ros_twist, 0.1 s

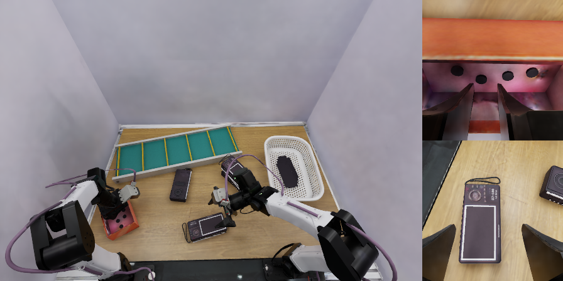R 179 -25 118, -20 90 -39, 97 24 5, 86. L 236 404 28, 5 -13 -99, -86 -51 3, 29. Camera -66 -8 887, 62 -3 -78, -5 -100 -1

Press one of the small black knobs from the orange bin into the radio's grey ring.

right_twist: {linear: {x: 0.231, y: -0.122, z: 0.105}, angular: {x: -0.24, y: 0.07, z: -0.61}}
right_gripper: {position: 0.086}
left_twist: {linear: {x: 0.002, y: 0.000, z: -0.041}, angular: {x: 0.00, y: 0.00, z: 0.00}}
left_gripper: {position: 0.028}
